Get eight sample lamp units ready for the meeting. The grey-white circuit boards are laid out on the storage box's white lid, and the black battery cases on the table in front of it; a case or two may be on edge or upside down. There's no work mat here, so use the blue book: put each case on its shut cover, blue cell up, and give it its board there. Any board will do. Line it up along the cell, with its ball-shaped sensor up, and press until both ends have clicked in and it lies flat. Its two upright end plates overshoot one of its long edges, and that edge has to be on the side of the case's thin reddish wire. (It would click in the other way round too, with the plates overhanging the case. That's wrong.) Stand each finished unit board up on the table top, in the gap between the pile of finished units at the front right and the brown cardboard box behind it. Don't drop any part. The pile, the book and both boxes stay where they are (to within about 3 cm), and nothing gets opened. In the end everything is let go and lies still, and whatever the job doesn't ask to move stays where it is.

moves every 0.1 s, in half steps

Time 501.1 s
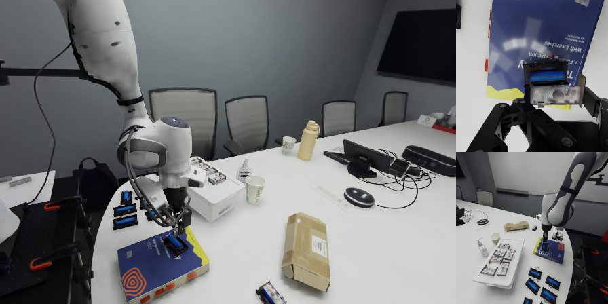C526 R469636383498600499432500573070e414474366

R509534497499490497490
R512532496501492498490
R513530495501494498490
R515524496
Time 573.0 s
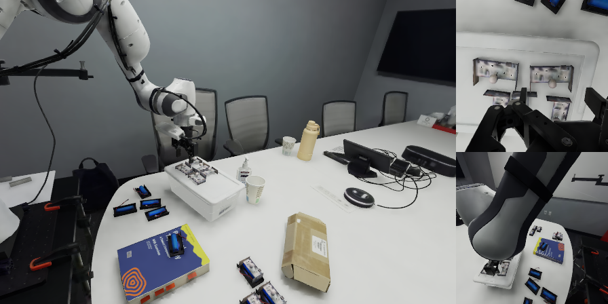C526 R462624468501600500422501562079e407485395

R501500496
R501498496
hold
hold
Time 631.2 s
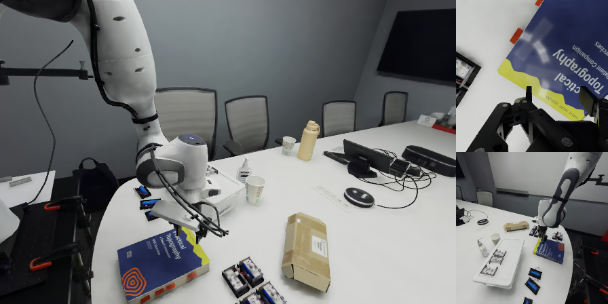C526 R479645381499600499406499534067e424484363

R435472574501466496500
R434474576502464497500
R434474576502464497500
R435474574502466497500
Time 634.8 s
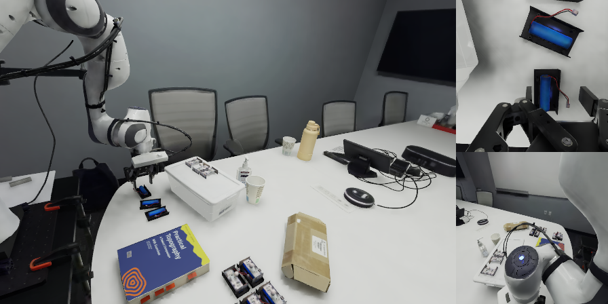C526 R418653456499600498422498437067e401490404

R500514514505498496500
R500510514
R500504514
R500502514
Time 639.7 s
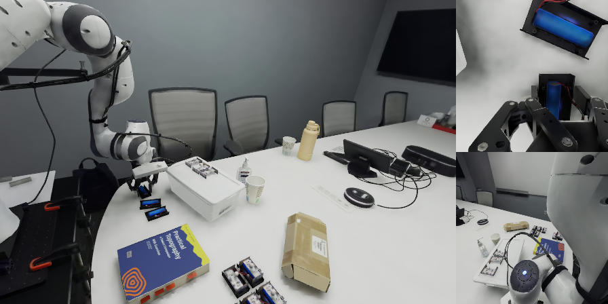C526 R418665458501600500423500437050e403501410

R499498497500500500460
R499498497499500502460
R500500500500500500460
R502476501500500500460
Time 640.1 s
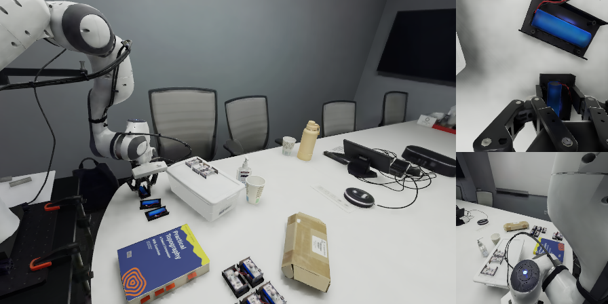C526 R417665457500600500423500437043e402500410

R503452499500500500460
R507426490
R511408481
R520408460498504503490
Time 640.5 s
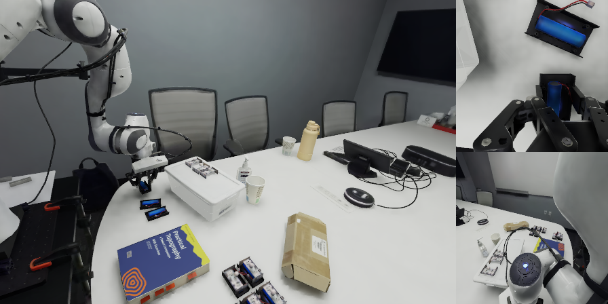C526 R419656457502600501422502437043e401494407

R527414443498504503490
R535434427498504503490
R539452418498502503490
R542470415498502503490
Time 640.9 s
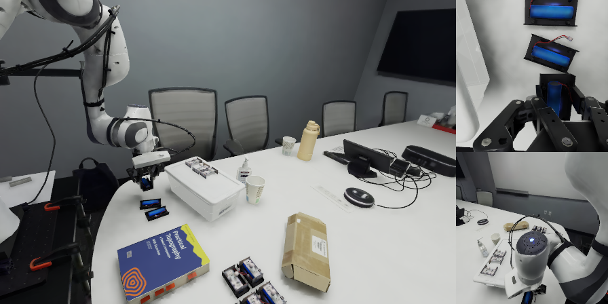C526 R425647448502600500419502441043e403485398

R545482417499502504490
R548490419499502504490
R551494421501502503490
R552494424
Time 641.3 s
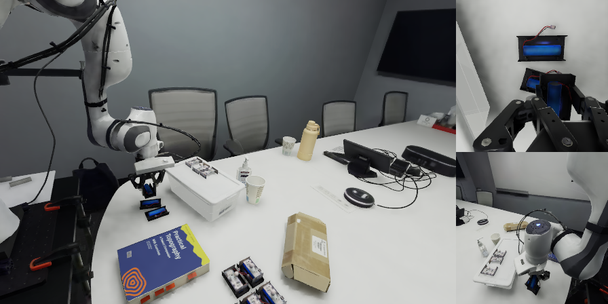C526 R432646435500600498417499445043e407482391

R553494427504500501490
R555494426504500501490
R556494425503502499490
R558494423
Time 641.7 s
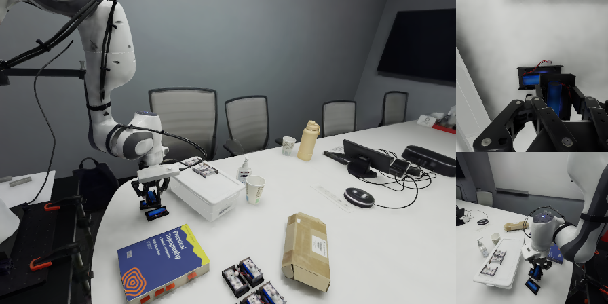C526 R439646423500600498415499448043e411481385

R559494424503502499490
R558494426
R559496424503502499490
R559496424
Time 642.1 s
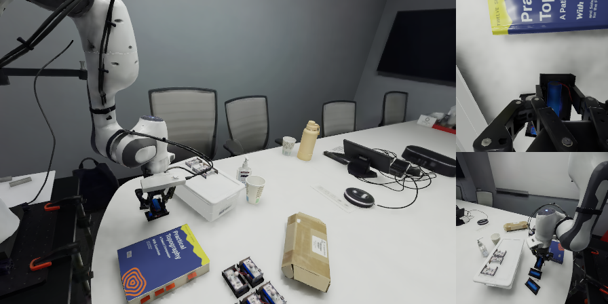C526 R447646411500600498413499451043e415480378

R559496424503502499490
R559496424
R561496425503502499490
R561496425
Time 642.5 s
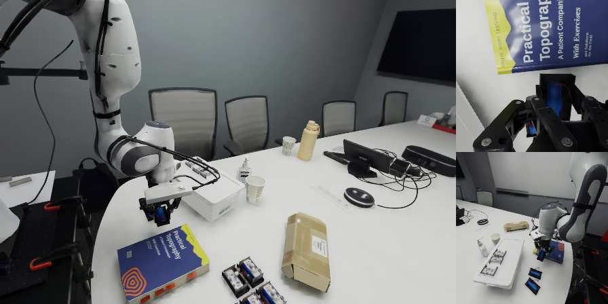C526 R455646398500600498411499455043e419480370

R560496427503502499490
R563498429
R564500432503500499490
R563506439503500499490
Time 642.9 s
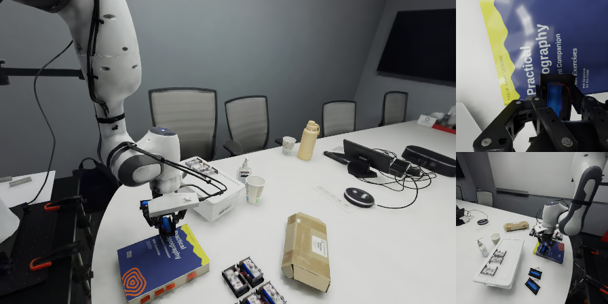C526 R462645386501600499409500458043e421480362

R558512447
R551516457502498501490
R539518476
R531530487
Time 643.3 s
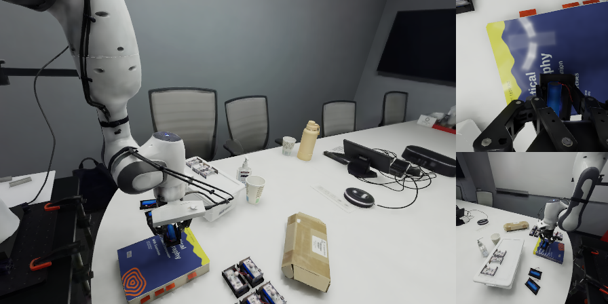C526 R468645378502600499408501460043e422481357

R526536494502496504490
R524540497502496504490
R524542497
R524540497502496504490
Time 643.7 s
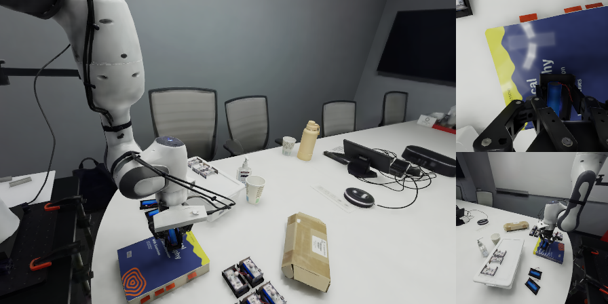C526 R469647377501600499408500461043e424483357

R523534499502494501490
R519532501502494501490
R514532500502494501490
R512532501502494501490
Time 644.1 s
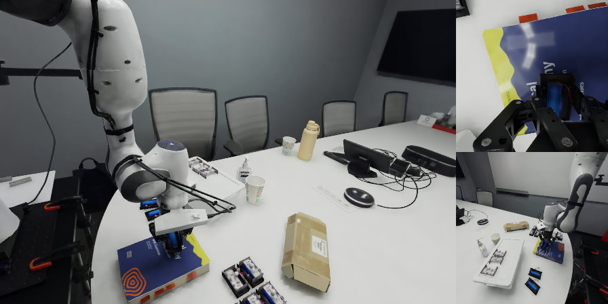C526 R469650377500600499408499461043e426485356

R514530500503494499490
R516526501503494499490
R519522501503494499490
R521520502503494499490
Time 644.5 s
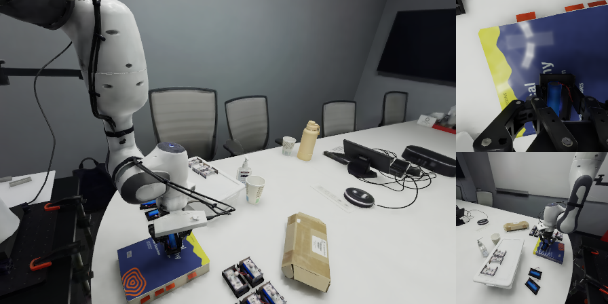C526 R468651377499600499408499461043e426486357

R521518502501494498490
R519518501503494499490
R514516500
R510514500
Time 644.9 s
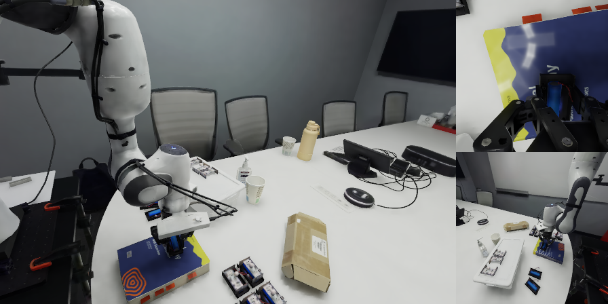C526 R471652376500600499409499459043e428487356

R506508502
R501502506
R500498507
R498498506
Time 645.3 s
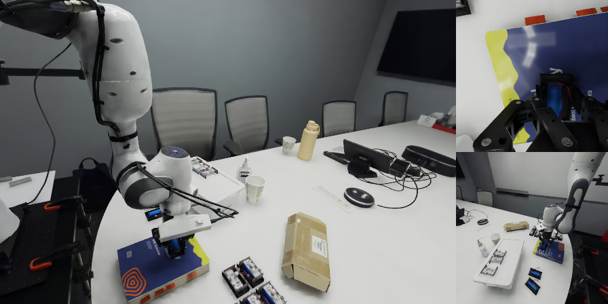C526 R471653376500600500409500458043e429489355

R497498505
hold
hold
hold
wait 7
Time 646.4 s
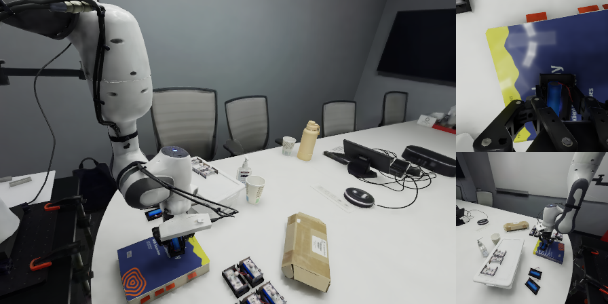C526 R471653377500600500409500458043e429489355

R498498499498502499518
R498496499498502499518
R498496499498502499518
R499496497498502499512
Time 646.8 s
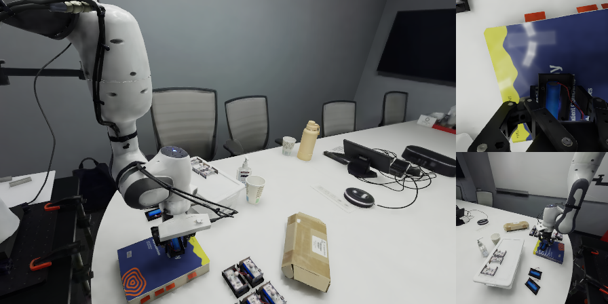C526 R471653377500600500409500458059e428488355

R503472499
R503448502
R505426518498498499500
R503410531
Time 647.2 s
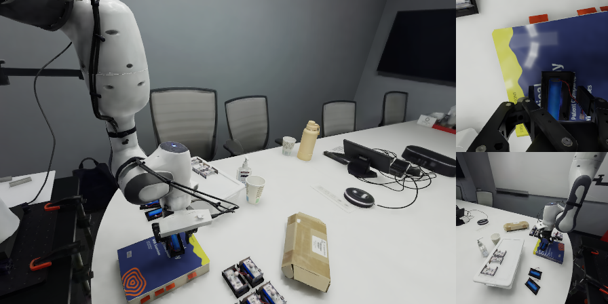C526 R472649378502600500409502458061e426485355

R504410551498496503500
R504418561499494504500
R506434572499494504500
R508446576499492504500
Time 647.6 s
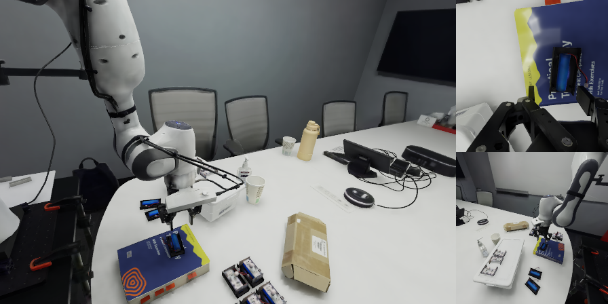C526 R474639387502600500411502455061e421479356

R512460581499492504500
R519466586499492504500
R523470591498492503528
R523472593498492503528
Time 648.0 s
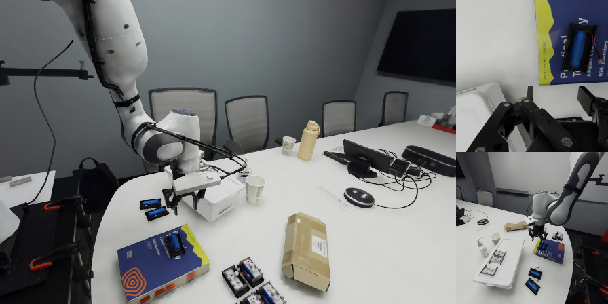C526 R475634398502600501413502451064e419477359

R525474595498492503525
R525474595499492504516
R527478596499492504507
R527480596499494504500
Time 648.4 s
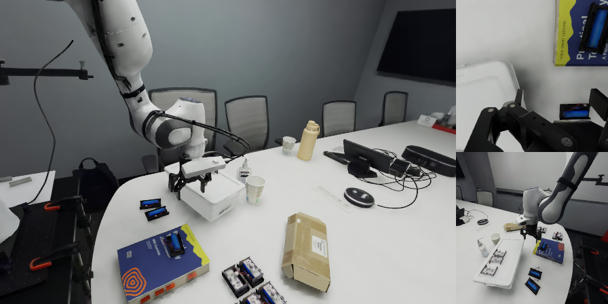C526 R478628413502600500416502445089e418477364

R527484599499494504500
R526488600501494506500
R526488603501494506500
R526490603500494507500
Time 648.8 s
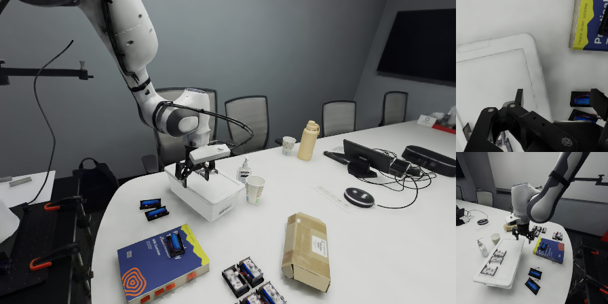C526 R481624426503600500419502441089e418479368

R526488603500492507500
R526488603500492507500
R526488603501492506500
R526490603501492506500
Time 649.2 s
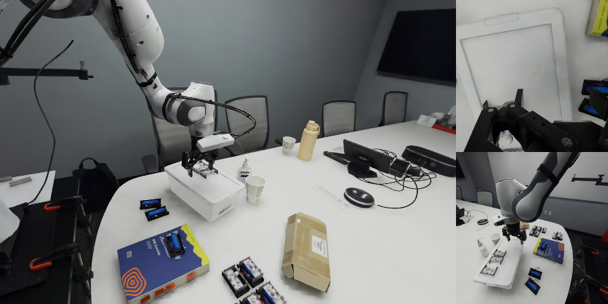C526 R484620440503600499422502438089e419482373

R526490603501492506500
R526492603500492507500
R526496600502492508500
R524500592502494508500
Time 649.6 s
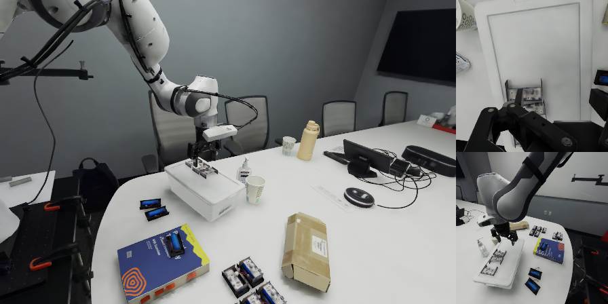C526 R486617453503600499425502434089e420486378

R522504578502494508500
R519518564502494508500
R517526550502494508500
R513530541502494508500
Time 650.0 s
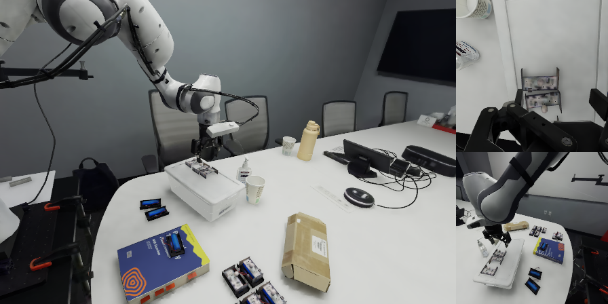C526 R488618461503600499426502433089e422491382

R512530532503496507500
R511526527503496507500
R509522523501496506500
R509522518501496506500
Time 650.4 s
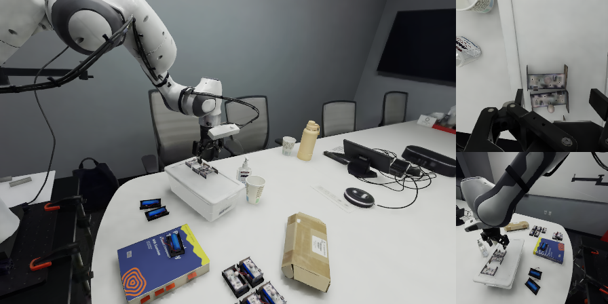C526 R489621464502600500426502433089e423495384

R508524513501496506500
R507522507499496504500
R508518506499496504500
R508514506
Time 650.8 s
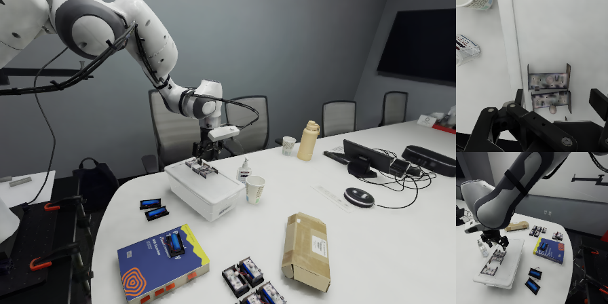C526 R488623465502600500426501433089e424496385

R508510506
R508508506
R508508503
R508508503
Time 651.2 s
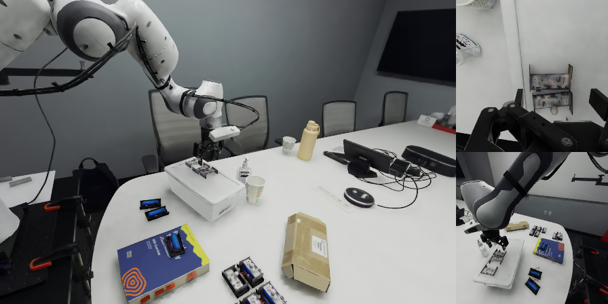C526 R489623465501600500427501432089e424497385

R503506502
R501504503
hold
hold
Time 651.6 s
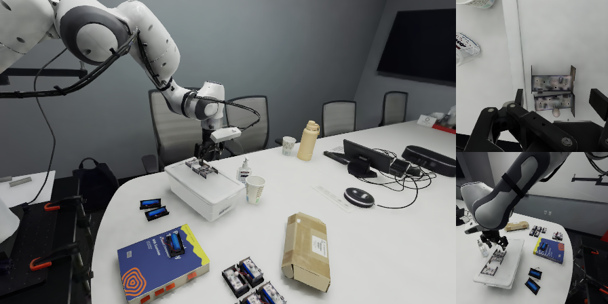C526 R490624466500600500427500431089e424499386

hold
hold
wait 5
R501516498
R504532501
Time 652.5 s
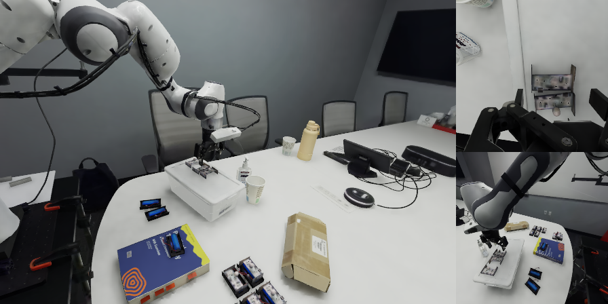C526 R490624466500600500427500431089e425499386

R504534501
R505542503
R507542507
R510540510
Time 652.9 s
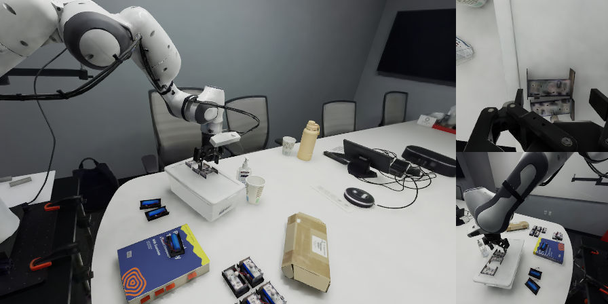C526 R489629464499600499427498432089e425502387

R511536512
R511532512
R511530512
R512526511
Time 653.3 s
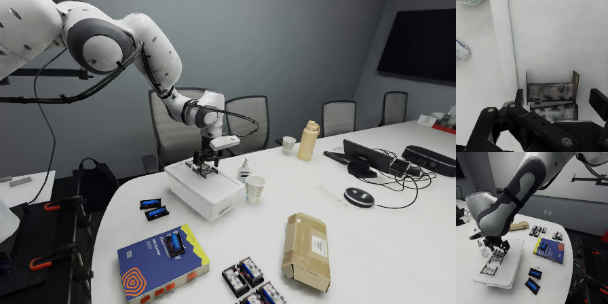C526 R489633464498600499427498432089e426504387

R512518511
R510510510
R507506507
R504504505
R502506504
R502506504
R502506504
R502506504
R503506502
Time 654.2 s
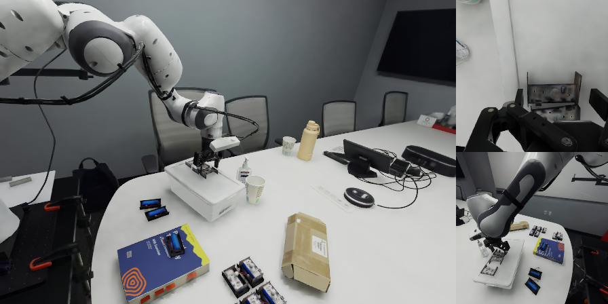C526 R489634465498600499427498432089e426505388

R503506502
R502506501
R500504500
hold
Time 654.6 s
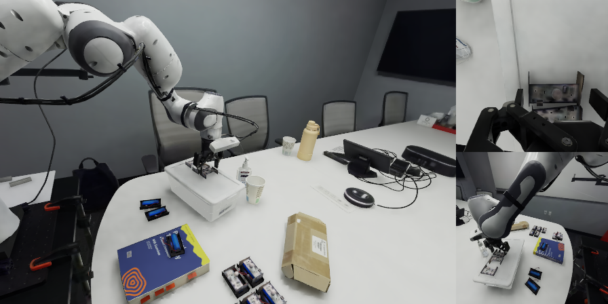C526 R489634465499600500427500431089e426505387

hold
hold
hold
hold
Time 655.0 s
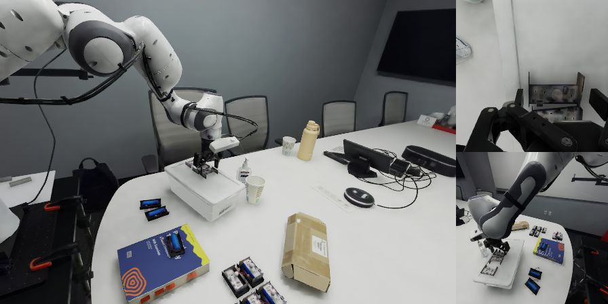C526 R489634465500600500428500431089e426505387

hold
R501498498500500500460
R501498498500500500460
R500498500500500500460
